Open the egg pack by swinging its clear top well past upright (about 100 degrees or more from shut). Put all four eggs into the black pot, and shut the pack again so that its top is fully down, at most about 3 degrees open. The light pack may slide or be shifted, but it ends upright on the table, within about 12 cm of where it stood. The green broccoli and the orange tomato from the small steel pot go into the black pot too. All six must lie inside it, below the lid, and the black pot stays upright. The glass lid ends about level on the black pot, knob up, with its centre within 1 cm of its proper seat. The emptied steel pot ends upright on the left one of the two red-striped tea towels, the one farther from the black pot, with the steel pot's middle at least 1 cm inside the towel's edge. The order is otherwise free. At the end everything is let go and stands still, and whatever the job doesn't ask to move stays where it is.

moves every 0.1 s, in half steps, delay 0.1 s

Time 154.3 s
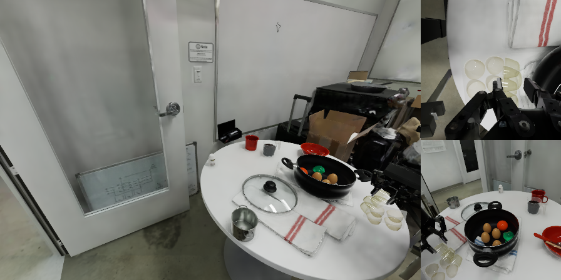C526 R657617367495599516437485576037e659455347

hold
R493498512
R485498524
R483498530
R482500532
R487500521
R490500513
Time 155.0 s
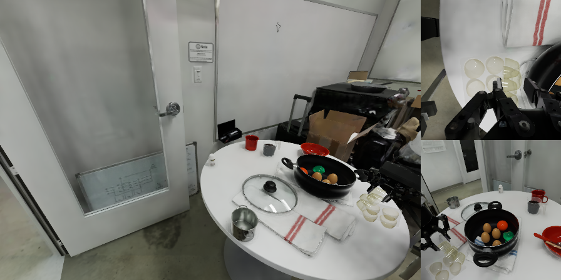C526 R655617370495598517437483576037e659455347

R495500507
R496500505
R497500503496500498520
R497500503496500498520
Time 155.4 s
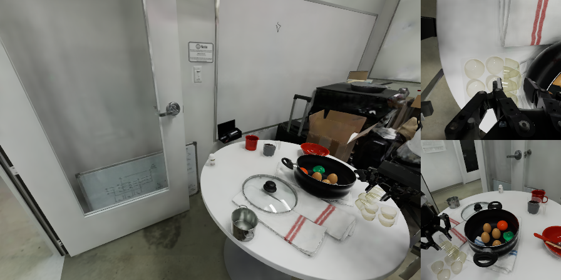C526 R655617371495598517437483576037e659455347

R497500503496500498520
R497498503498500499513
R497496503
R498496499
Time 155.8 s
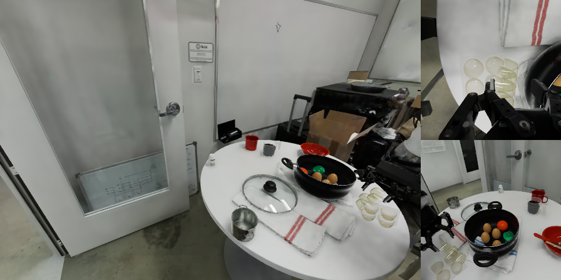C526 R655617371495599516437485576057e659455347

hold
hold
hold
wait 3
R507502488497500497500
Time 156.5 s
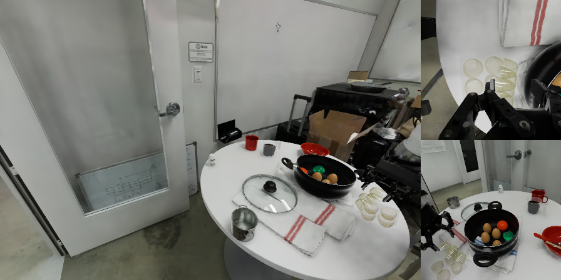C526 R655617371495599516437485576057e659454347

R515502480495500496500
R522504474492500492500
R526504474489500489500
R520500483493500491500
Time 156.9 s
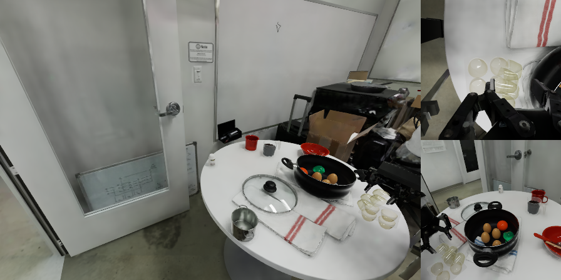C526 R657618368498599512437490577057e659454346

R516500487491500490500
R516500487491500490500
R517502490489502489500
R516502492489502489500
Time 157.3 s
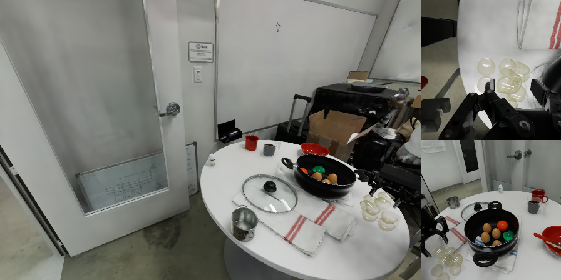C526 R659618364503600505436498577057e658452344

R516504494490502487500
R512506496490502487500
R509506499492502488500
R505506504494502493500
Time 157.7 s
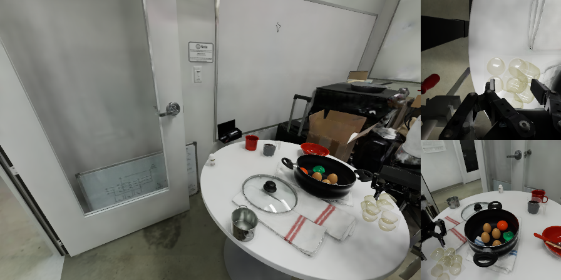C526 R661619362508600499436506577057e657451343

R502504510
R504502512
R504502512
R504502512
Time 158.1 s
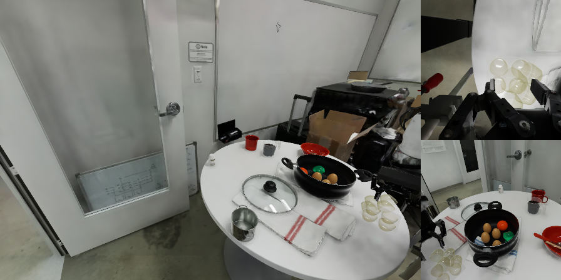C526 R661619361509600498436508577057e657451342

R502502510
R501502507
R500502504
hold
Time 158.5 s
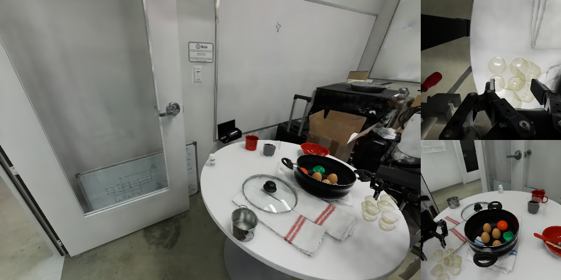C526 R662619363510600498437508577057e657451342

hold
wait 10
R511508483494500493500
R521512470489500491500
R524512469488500488500
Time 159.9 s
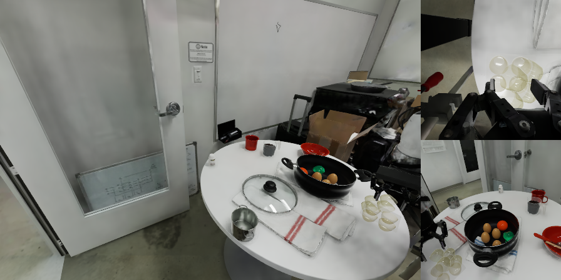C526 R663620361511599495437511577057e656451342

R518518477485498485500
R512522486483498484500
R505524493483498484500
R503524499486498486500
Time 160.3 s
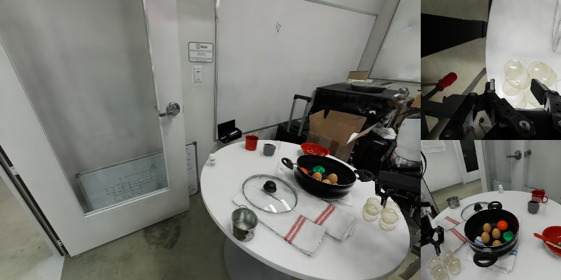C526 R666622357519597485438524575057e654453342

R504520502492498488500
R504520502494500489500
R504520502493500491500
R501522503491500490500
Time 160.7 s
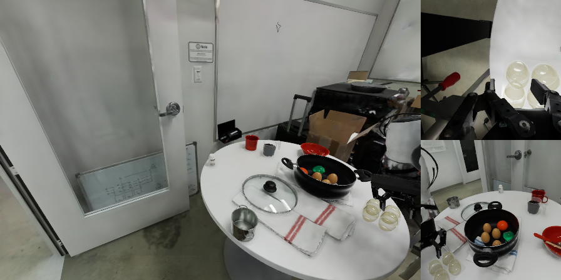C526 R666625356523595480439530573057e653455343

R500520504493500491500
R500516506497500492500
R500510506
R500512506
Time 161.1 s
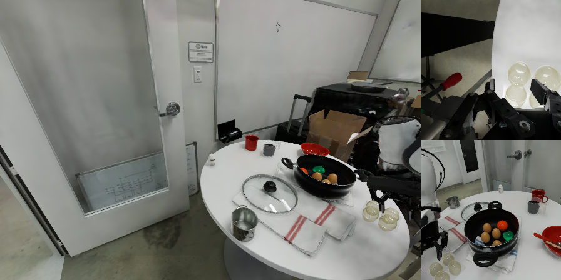C526 R666626356525594477440534572057e652456343

R500512506
R500512506
R500512506
R500512506
R500512506
R494488508
R489464511
R462456523504498500500
R437452532506496502500
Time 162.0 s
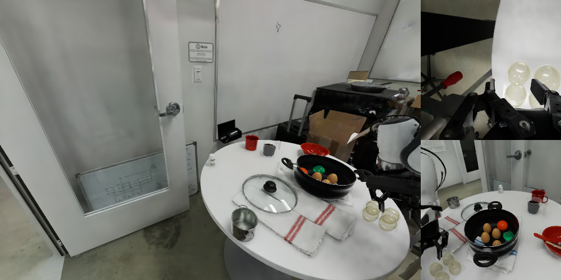C526 R666624357526594477439535572057e651454342

R424452535507496505500
R417464537507496505500
R413476537506496507500
R412486535506498507500
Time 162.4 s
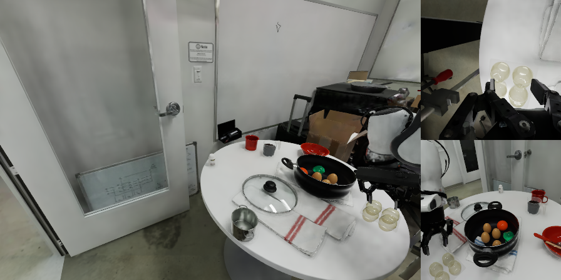C526 R653619364523595481435530569057e651451338

R407492535506498507500
R405494536506498507500
R405498534507498505500
R405502534507498505510
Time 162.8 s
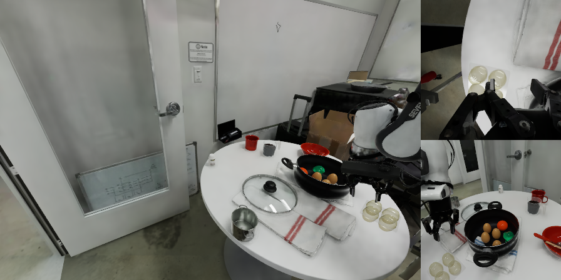C526 R642618370520597484431525568057e649451337

R405506536507498505510
R407510535507498505507
R407510535504498506500
R407512537504498506500
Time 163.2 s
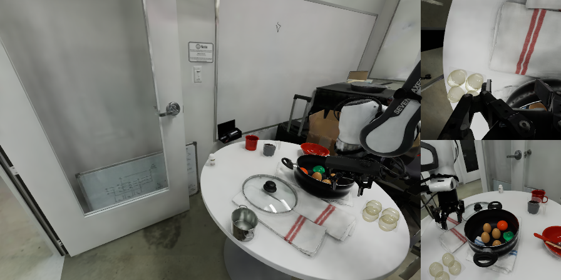C526 R629617376516598487428521566067e647453337

R407512537504498506500
R407512537506496507500
R404512538506496507500
R405512534505496504500
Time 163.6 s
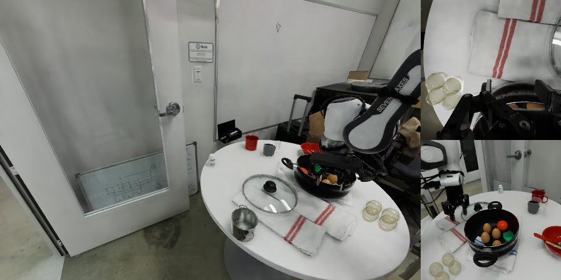C526 R616617382512599490425516564067e645456337

R405512536505496504500
R402512537504496506500
R405514536506496507500
R405514536506496507500
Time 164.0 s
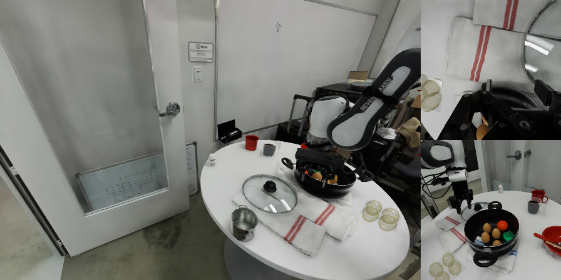C526 R601617389508599494422510562067e641461338

R402516537506496507500
R405516536504496506500
R402514537504496506500
R402516537504496506500
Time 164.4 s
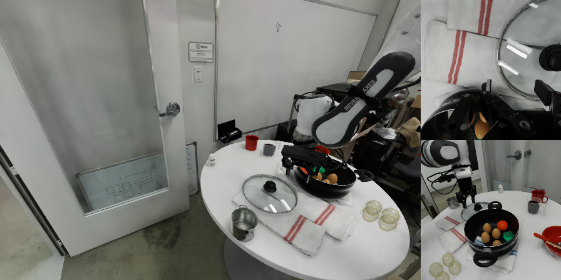C526 R590617395505600496420506560067e639465339

R408516533505496504500
R427516524503496503500
R440526518503496503500
R449532513
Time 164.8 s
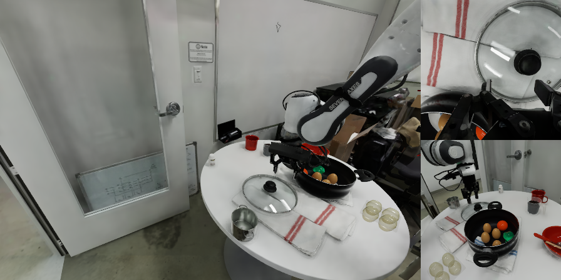C526 R579618400502600498419503558067e636471340

R457536510
R460534507502498501500
R463530506
R466526503502498501500
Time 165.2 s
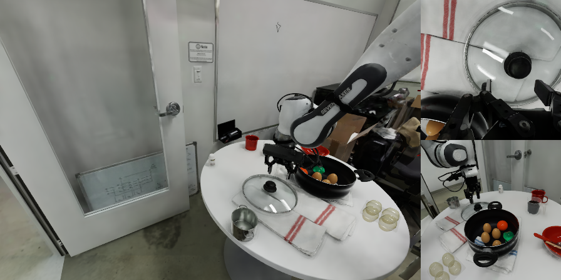C526 R575621402501600499418502558067e635476341

R469524502
R471522501502498501500
R477522497
R481524494
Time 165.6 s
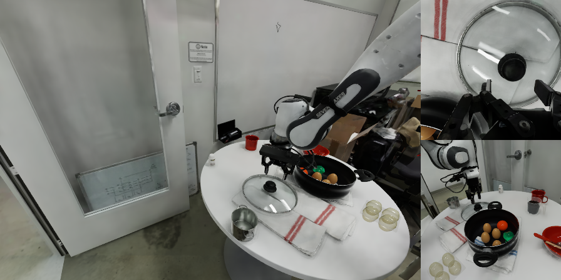C526 R573623403500600499418501558067e634479342

R483520493
R486516492
R486512492
R486510492
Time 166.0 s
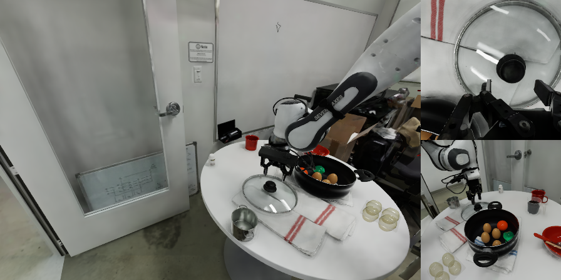C526 R573624403500600499418501558067e634480342

R489510491
R489510491
R490508492
R493506495
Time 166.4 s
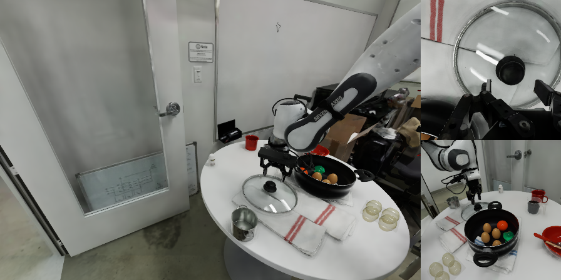C526 R572625402500600499418501557067e633481342

R496504498
hold
hold
R501498503
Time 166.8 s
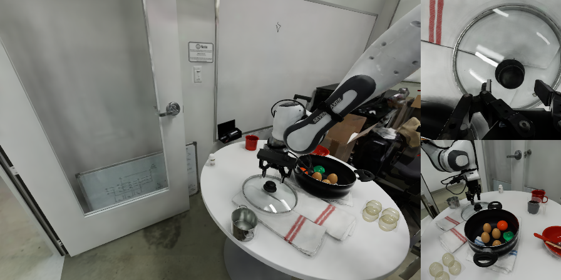C526 R571625402500600499418501557067e633482342

R501498503
hold
hold
hold
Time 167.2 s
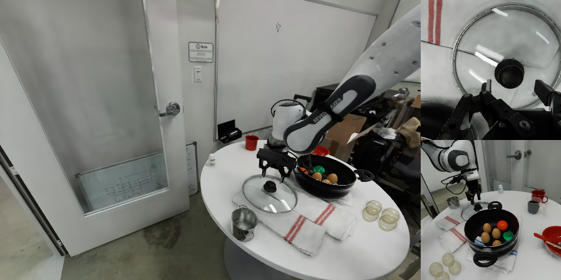C526 R571625402500600499418501557067e633482342

R500514500
R497528501
R497536501
R495538502
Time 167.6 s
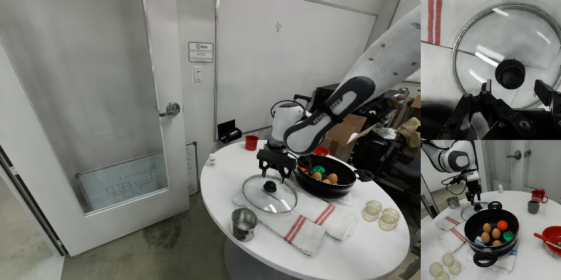C526 R572628402501600499418501557067e633484342

R492534503
R490530504
R490522504
R490522504
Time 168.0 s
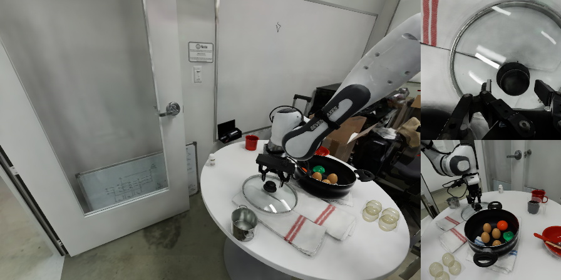C526 R572632402501600499418502557067e632487342

R490520502
R492520503
R492516503
R492510503
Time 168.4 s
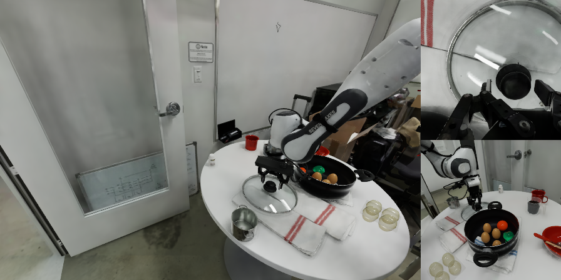C526 R571634402502600499418502557067e632489343

R492506503
R493504501
R493502501
R493502501
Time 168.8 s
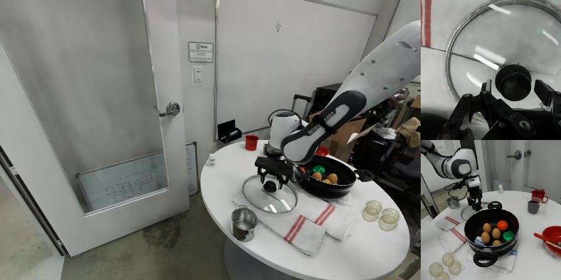C526 R571635402501600499418502557067e632490343

R496502500501500503460
R496502500501500503460
R496502498501500503460
R499502497500500500460
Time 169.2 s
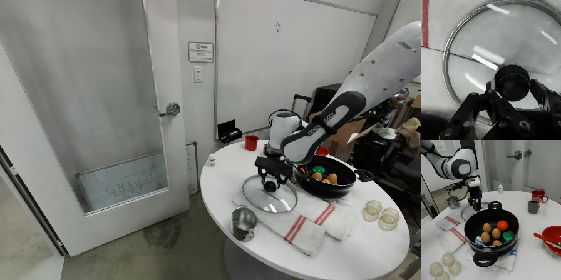C526 R570635403500600500418501557047e632490343

R502498496500500500460
R504498495500500500460
R504498495500500500460
R504498495
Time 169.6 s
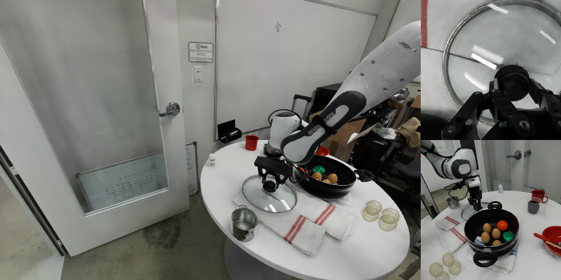C526 R570635403500600500418500557046e631490342

R504498495
R504498495
R504498495
R504498495
R504498495
R504498495
R504498495
R504498495
R504498495
R504498495
R504498495
R486492492
R470486488
R456478486
R443472485
R450446494
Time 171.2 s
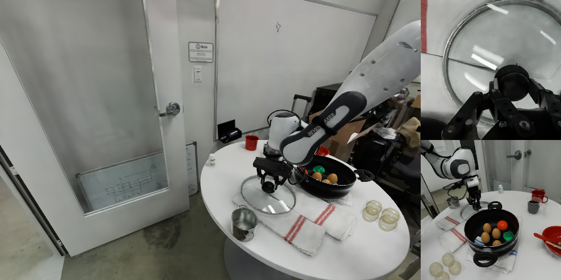C526 R566634400500600500418499557046e630490341

R464424502
R481398509
R495376511
R503362508
